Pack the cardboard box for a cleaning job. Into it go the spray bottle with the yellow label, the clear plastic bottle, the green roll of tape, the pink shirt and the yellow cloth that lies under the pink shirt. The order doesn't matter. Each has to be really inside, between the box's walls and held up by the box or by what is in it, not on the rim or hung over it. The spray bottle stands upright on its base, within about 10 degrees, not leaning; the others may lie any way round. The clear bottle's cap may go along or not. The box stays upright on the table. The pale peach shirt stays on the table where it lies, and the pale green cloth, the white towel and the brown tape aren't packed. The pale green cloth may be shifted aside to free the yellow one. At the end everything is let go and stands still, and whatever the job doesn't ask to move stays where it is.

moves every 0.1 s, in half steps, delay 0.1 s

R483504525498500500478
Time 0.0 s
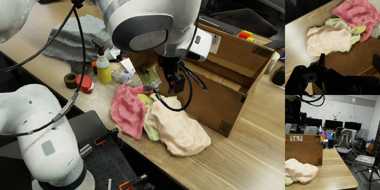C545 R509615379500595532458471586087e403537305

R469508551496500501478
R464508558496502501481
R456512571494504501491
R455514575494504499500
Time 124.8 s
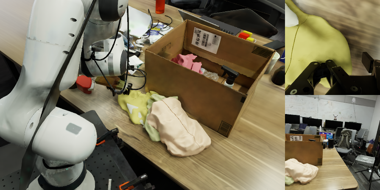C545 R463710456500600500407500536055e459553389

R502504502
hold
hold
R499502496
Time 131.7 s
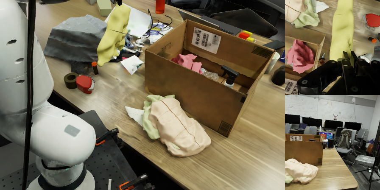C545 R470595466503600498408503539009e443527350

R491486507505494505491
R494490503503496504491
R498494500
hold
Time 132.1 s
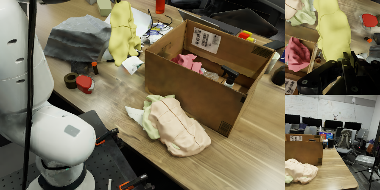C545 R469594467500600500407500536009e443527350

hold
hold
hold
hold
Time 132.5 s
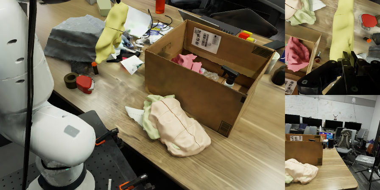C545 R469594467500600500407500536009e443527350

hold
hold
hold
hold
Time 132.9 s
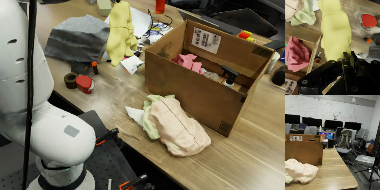C545 R469594467500600500407500536009e443527350

hold
hold
hold
hold
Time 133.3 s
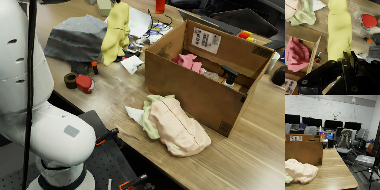C545 R469594467500600500407500536009e443527350

hold
hold
hold
hold
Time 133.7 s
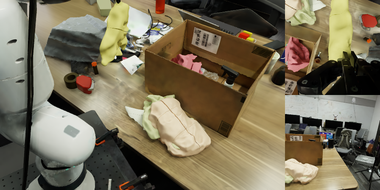C545 R469594467500600500407500536009e443527350

hold
hold
hold
hold
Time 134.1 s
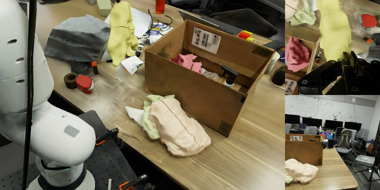C545 R469594467500600500407500536009e443527350

hold
hold
hold
hold
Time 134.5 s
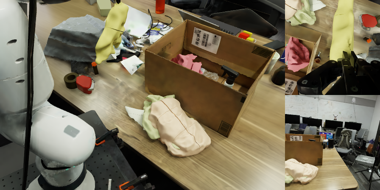C545 R469594467500600500407500536009e443527350

hold
hold
hold
hold
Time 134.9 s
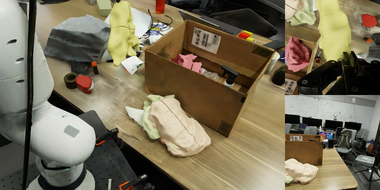C545 R469594467500600500407500536009e443527350

hold
hold
hold
hold
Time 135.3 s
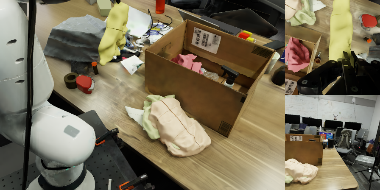C545 R469594467500600499407500536009e443527350

hold
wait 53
R530498500502502500491
R559496499504504497491
R564496499504506497491
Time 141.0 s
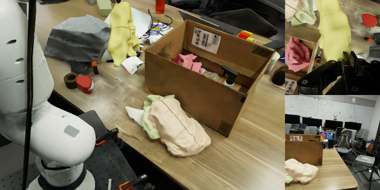C545 R470594467500600500407500537009e443527350

R581496498504506497491
R587496499504504497491
R597496500504502497491
R579496502
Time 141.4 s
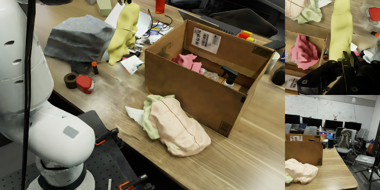C545 R481593466502600502409501542009e445527350

R582494506504500499491
R584492510504502499491
R596490510506502497491
R578492511
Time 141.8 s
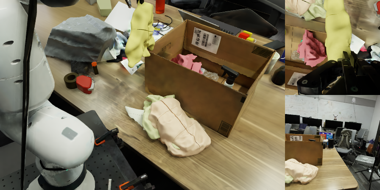C545 R493593465503600505411501545009e447528350

R582492510504500497491
R587492511504500497491
R599492512504502497491
R582492510
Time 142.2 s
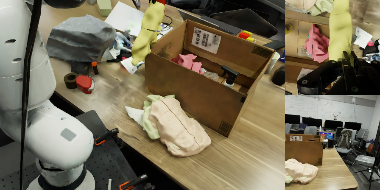C545 R504592465505600507413501548009e450529352

R586494509502500500491
R591494511502500500491
R601492511504502497491
R583492512
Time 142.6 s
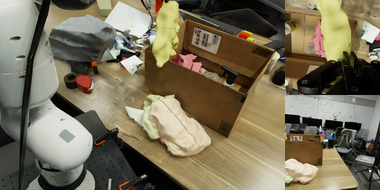C545 R516592464506599508414501551009e453530354

R585494512504500497491
R589494513504500499491
R599492512504502497491
R584494510
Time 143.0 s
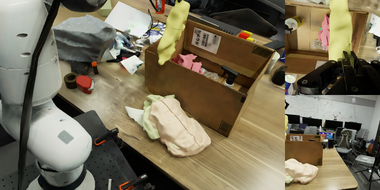C545 R528591464508599510416501554009e457532357

R587494511504500499491
R591494513504502499491
R599494512506502499491
R583496512
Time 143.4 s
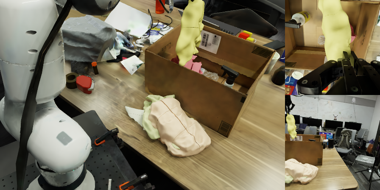C545 R540590464511599512418502558009e462534360

R585498512504500501491
R587500513504500501491
R597500514506502501491
R577502513
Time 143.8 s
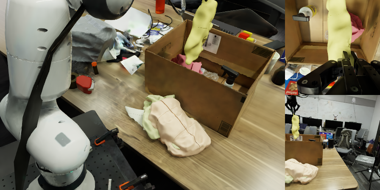C545 R552590464513598513420503560009e467538363

R574518511505500503491
R572534512
R574544511503500504491
R564566511
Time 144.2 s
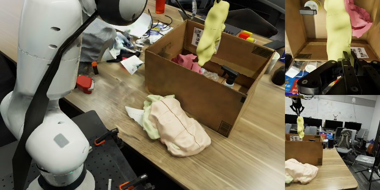C545 R563592464515598514422503563009e472542367

R552580512502496502491
R536582513
R522588509500494500491
R510594502
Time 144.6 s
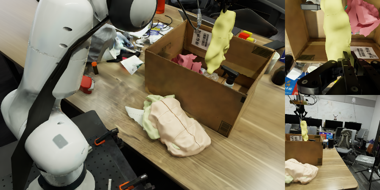C545 R571603465516598514423503564009e477547370

R502590498
R499594494496496501491
R499596492
R499590492496496499491
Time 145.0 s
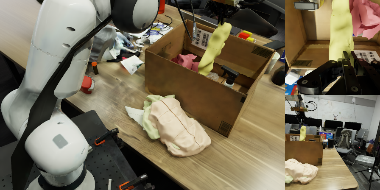C545 R572617466515598514423503564009e478548371

R501594492495496497491
R501596492495498497491
R499592492493498497491
R495594497493500495491
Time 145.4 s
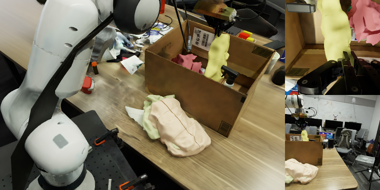C545 R572630466516598513422505563009e478550372

R492594501491500495491
R490576503493500495491
R485574510489502492491
R482574515484502488491
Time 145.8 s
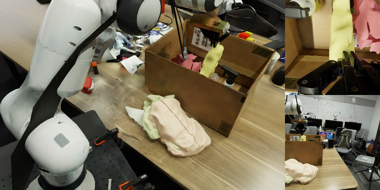C545 R570643467518598510422508562009e479552375

R473578522482504485491
R464580530481504483491
R462572532481504483491
R466560529484504484491
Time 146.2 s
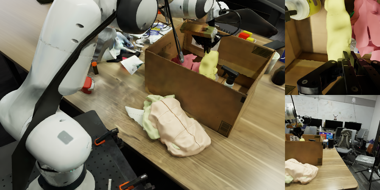C545 R565653471525597502424519562009e477555380

R481540519488502490491
R488528516489502492491
R491528509489504494491
R493532507487504494491
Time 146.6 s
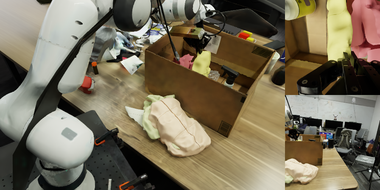C545 R559658476531595498425526561009e473558385

R491532505487504494491
R492530503487504496491
R494524503487504496491
R496518503489504496491
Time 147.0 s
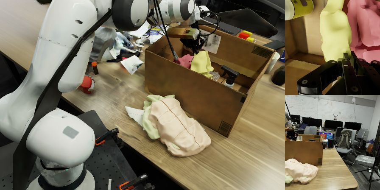C545 R556661478533594495426529560009e472560388

R499516504489504496491
R497514505489504496491
R500512502489504496491
R504508499492504497491
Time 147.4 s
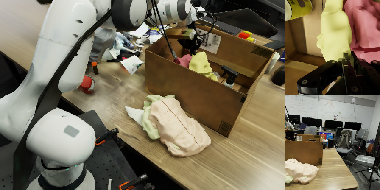C545 R554663479535593493427532560009e471561390

R508506497493504497491
R509504495494504499491
R509504495494504499491
R509504495494502499491
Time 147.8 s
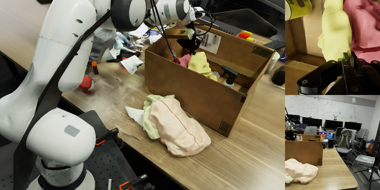C545 R554663480536593492427533560009e470562390

R508506497494502499491
R504506497
R502504500
hold
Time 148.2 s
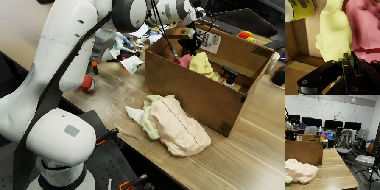C545 R555664479536593489428535560009e471563391

hold
hold
hold
hold
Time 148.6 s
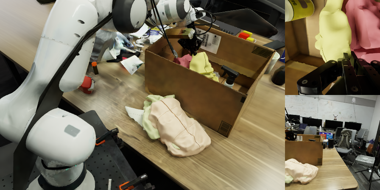C545 R555664480536593489428535560009e471564392

hold
R498498498500500500540
R498498498500500500540
R498498498500500500540
R498500498500500500535
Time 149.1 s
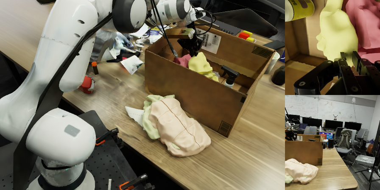C545 R555664480536593489428535560024e471564392

R498500498500500500525
R498500498500500500516
R498500498500500502507
hold
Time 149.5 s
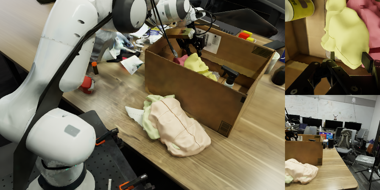C545 R555664480536592489428535560054e471564392

hold
hold
hold
hold
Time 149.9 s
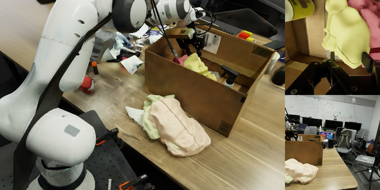C545 R555664480536592489428535560054e471564392

hold
hold
R488470502
R477442505
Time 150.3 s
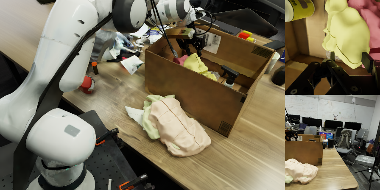C545 R555664479536592489428535560054e470563391

R465400507
R453372507
R450356501502498514500
R450352493502498524500
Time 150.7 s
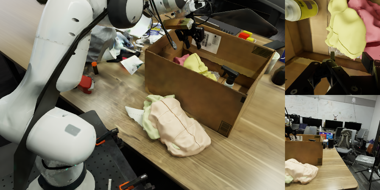C545 R552651480536592488429535561054e468559389

R462354487501498532500
R472358486501498534500
R480378491503498532500
R485398496504496528500
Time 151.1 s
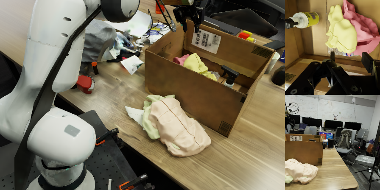C545 R546628476523596487426526562054e467552384

R493440505503496518500
R498474512504496512500
R498498516503496506500
R501510518503496506500
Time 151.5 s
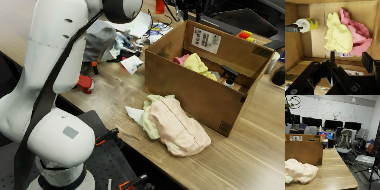C545 R544616474515598488424520562054e468551382

R503512518503496504500
R502510516503496504500
R504508514
R505504509
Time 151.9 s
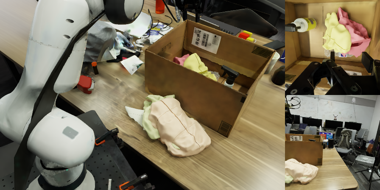C545 R544617475514598488423518562054e469552383

R503502508
R503498504
hold
hold
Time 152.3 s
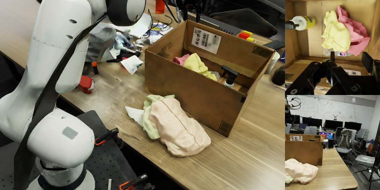C545 R545618477514599489423517561054e470553383

hold
hold
hold
hold
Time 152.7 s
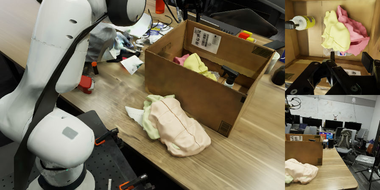C545 R545618477514599489423517561054e470554384

hold
hold
hold
hold
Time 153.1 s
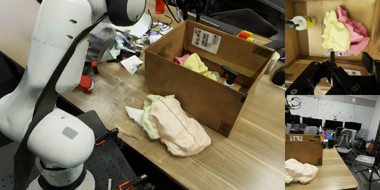C545 R544618477514599489423517561054e470554384

hold
hold
hold
hold
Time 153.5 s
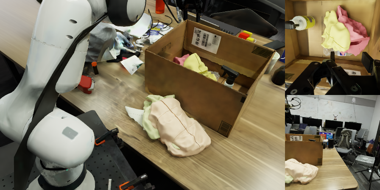C545 R544618477514599489423517561054e470554384

hold
hold
hold
hold
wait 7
done
